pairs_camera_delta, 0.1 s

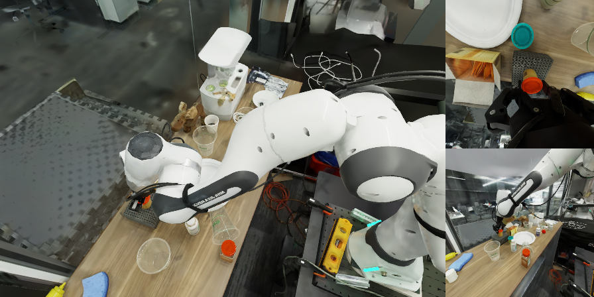R -263 162 775, -29 49 82, -20 81 -56, 51. Camera 835, 0 -57 -82

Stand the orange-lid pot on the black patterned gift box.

position x=+1 y=+0 z=+1 rotation rx=-0.5 ry=+0.1 rz=-0.1 grip=+19
